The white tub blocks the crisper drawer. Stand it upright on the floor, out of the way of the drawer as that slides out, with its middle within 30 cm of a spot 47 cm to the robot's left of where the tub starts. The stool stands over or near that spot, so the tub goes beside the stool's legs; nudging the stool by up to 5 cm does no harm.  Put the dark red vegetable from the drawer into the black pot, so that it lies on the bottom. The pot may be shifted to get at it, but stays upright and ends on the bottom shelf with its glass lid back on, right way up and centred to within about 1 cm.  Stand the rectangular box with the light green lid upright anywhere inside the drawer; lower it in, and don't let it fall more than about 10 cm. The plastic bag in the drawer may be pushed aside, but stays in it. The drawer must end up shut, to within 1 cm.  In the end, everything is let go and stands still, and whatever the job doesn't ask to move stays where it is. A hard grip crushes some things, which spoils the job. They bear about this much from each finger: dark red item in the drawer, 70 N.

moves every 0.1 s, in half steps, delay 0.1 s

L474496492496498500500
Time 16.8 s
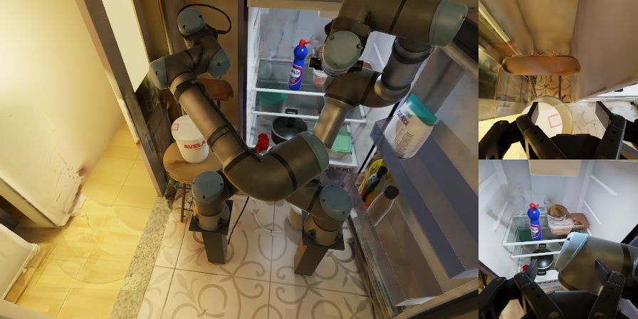C551 R574617438529558576595491471088 L469652481507587549599501485087

L450492483492496502500
L409488464483492503500
L386488449479492503500
L364484432477490500500
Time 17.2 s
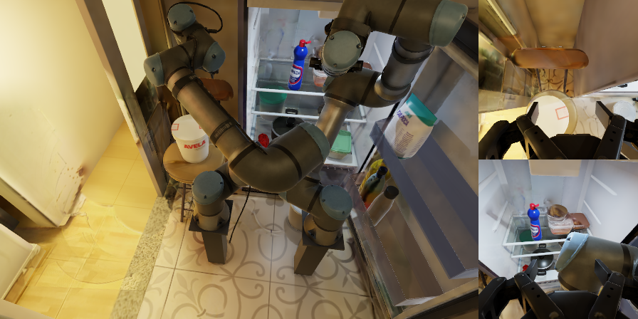C551 R574617438529558576595491471088 L456650475504591542599501489087

L363484426478492499500
L365482417482492497500
L368482415482492497500
R493524500501494495500 L373480408486492497500
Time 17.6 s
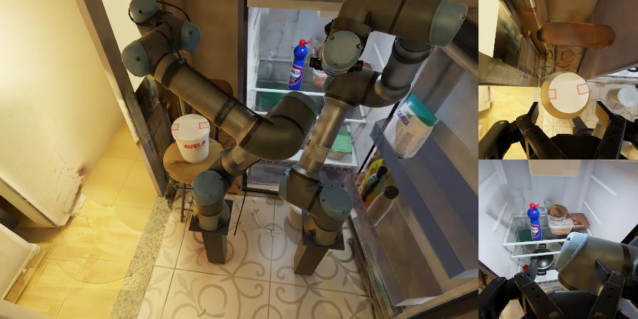C551 R574617438529558576595491471088 L431647460503595530600498494087

R483548499501488490500 L377480406486492497500
R471594490500480481500 L380480399490494494500
R464620482500476477500 L382482396491494493500
R457640467499472470500 L388482390494494494500
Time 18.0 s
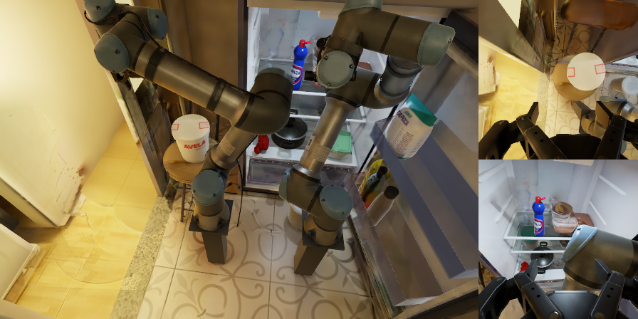C551 R569631436526555580596482481088 L409643442505597523600495499087

R453638456499472470500 L393482387495494496500
R448632436498474466500 L397482382498494497500
R444624426498474466500 L398484379500494496500
R439612413498474462500 L403486376502494496500
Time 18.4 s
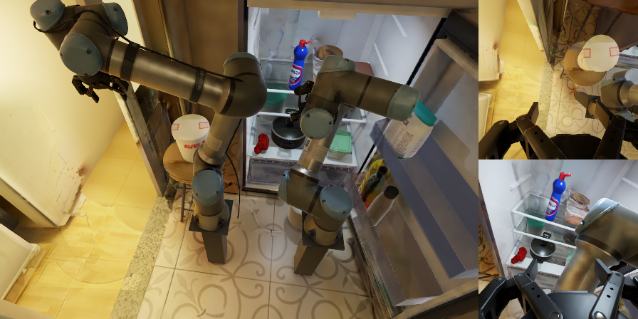C551 R560656426523550583592462497088 L390640421507597522600492503087

R436606408500476461500 L407486374503494498500
R436608412498480457500 L413488370504492500500
R439614425493484457500 L417488368505492501500
R445628451484490454500 L420492366508492502500
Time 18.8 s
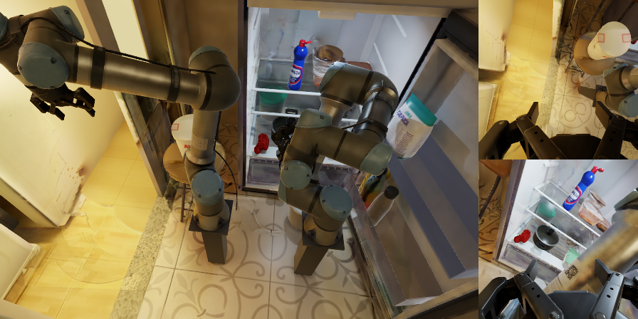C551 R548676410524546585579439511088 L373638397507597525599491507087

R450636471477494453500 L423494362509494504500
R464646505467496452500 L431496369510494506500
R472648524461498454500 L438496376509494507500
R488650547454498458500 L456498407508494505500
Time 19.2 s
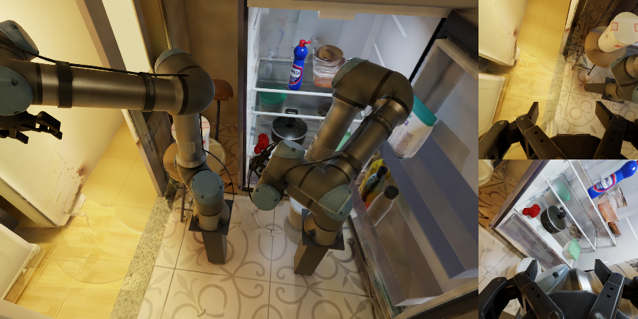C551 R541703408536553577557423527088 L360637373503595531599494511087

R498648555451498461500 L469500432505496504500
R510642564448496468500 L486500469
R517638567448494471500 L494500485
R529630569446492476500
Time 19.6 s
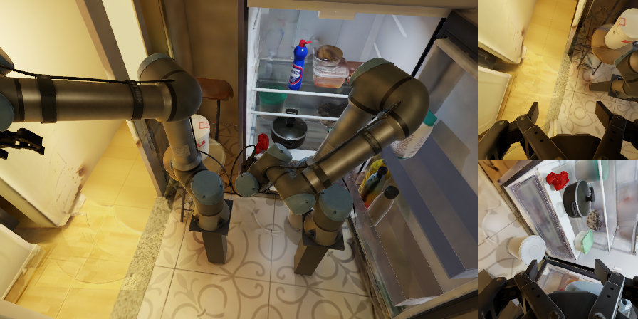C551 R541729419548566558539425553088 L357637365500594533599495512087

R537626571447488481500
R548616569445486486500
R553612566447484489500
R564604560449482493500
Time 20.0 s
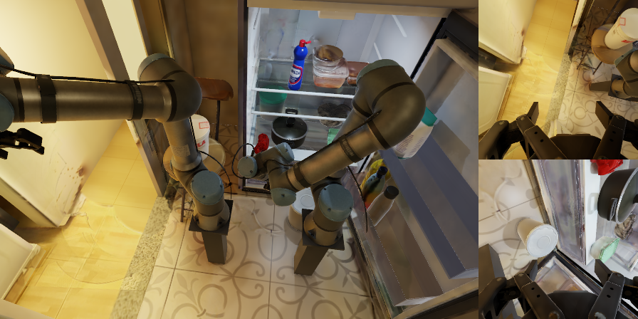C551 R549752431551578537526445579088 L357637365500594533599495512087

R569602557452480498500
R577594552453478503500
R580592548455476506500
R586586539457472509500
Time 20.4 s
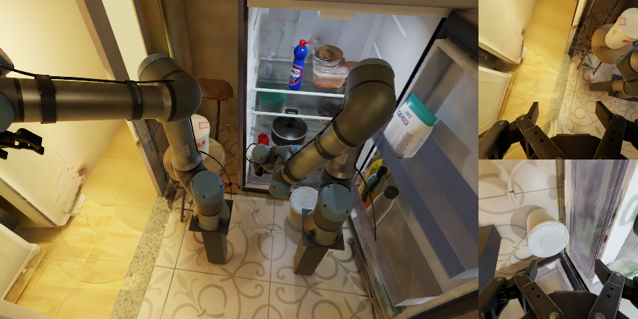C551 R562769441546587519514472595088 L357637365500594533599495512087

R590584537459472510500
R595578530464470514500
R595578527467470515500
R598576521472468519500
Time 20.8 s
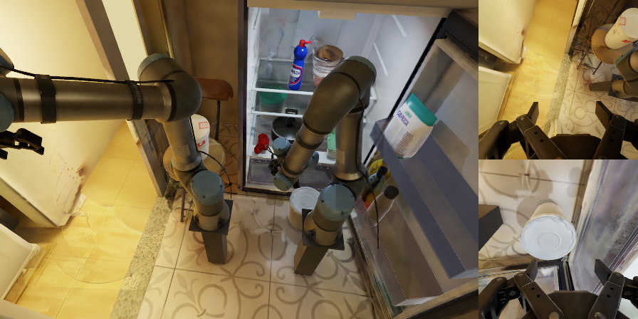C551 R578784447536593505497496600088 L357637365500594533599495512087

R601578517473468521500
R605576512479468524500
R607576508482468525500
R606572502489470525500
